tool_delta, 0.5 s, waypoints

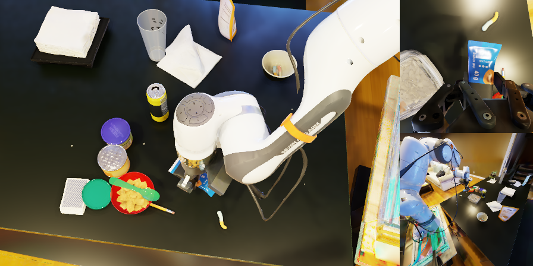R -1 889 323, 1 100 -2, -50 -1 -86, 49. Camera 1011, 1 89 46, 100 -1 0

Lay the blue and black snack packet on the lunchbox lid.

R461369491501499578499
